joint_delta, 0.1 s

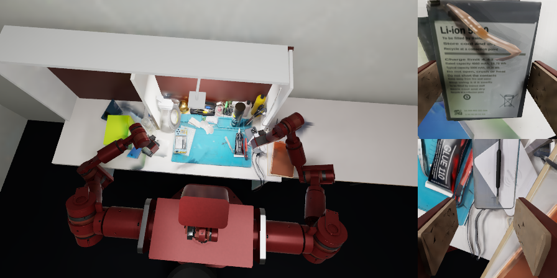R joints 152 -74 -118 -88 46 127 12, 425 -255 160, 13 6 -99, 43 -90 0, 40. L joints 43 65 -30 -93 -52 99 -18, 391 347 31, 0 0 -100, -59 -81 0, 62. Camera 35 -10 1263, 33 2 -94, 9 -100 1

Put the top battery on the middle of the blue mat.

R498501498501500497497500 L500500500500500500500488
